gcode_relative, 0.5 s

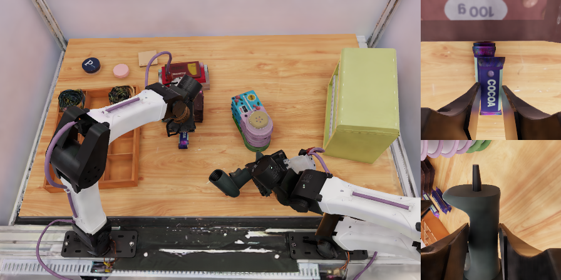R 186 -114 83, 70 16 -70, -58 -44 -68, 35. L 333 89 60, 42 -1 -91, 2 -100 2, 25. Camera -187 -27 936, 48 3 -88, 1 -100 -3

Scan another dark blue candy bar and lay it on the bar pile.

T1 G91 G1 X0.0 Y0.0 Z0.0 A0.0 B0.0 C0.0 S0.0
T2 G91 G1 X0.4 Y-0.1 Z-0.7 A0.0 B0.0 C0.0 S13.7
